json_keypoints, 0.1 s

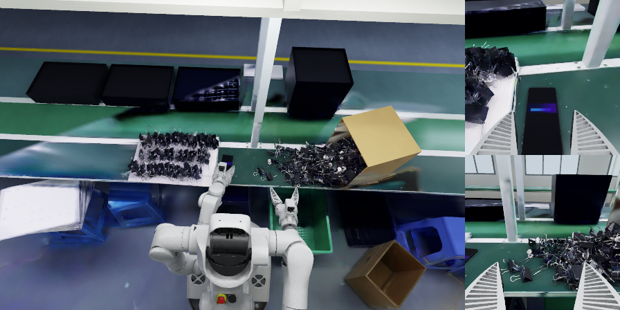R 332 -266 169, 93 -1 -38, -1 -100 2, 119. L 498 45 65, 76 -9 -64, -12 -99 0, 83. Camera -164 -5 1422, 48 1 -88, 4 -100 1
{"right": {"points": [221.3, -264.4, 214.7, 333.0, -196.5, 168.4, 332.0, -335.5, 170.6]}, "left": {"points": [406.4, 55.9, 141.7, 491.9, -6.5, 65.2, 504.2, 95.7, 64.9]}}

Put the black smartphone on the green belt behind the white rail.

{"left": {"points": [410.2, 54.7, 142.8, 495.5, -6.9, 65.6, 507.0, 95.0, 65.2]}}
